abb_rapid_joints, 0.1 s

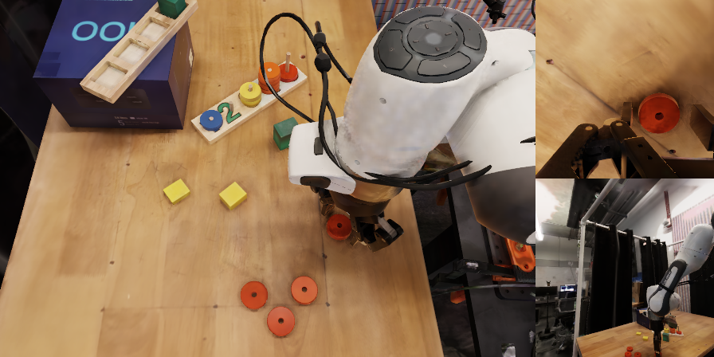R joints 12 3 3 -146 0 149 -30, 439 119 16, -1 0 -100, -71 71 1, 52. Camera 530 328 552, 4 -45 -89, -100 -9 0
MoveAbsJ [11.5,3.0,3.4,-146.0,-0.2,148.9,-30.0], vmax, fine, tool0;
g_MoveTo 51.9;

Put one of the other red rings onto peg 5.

MoveAbsJ [11.6,3.6,3.3,-146.3,-0.4,150.3,-29.7], vmax, fine, tool0;
g_MoveTo 45.7;
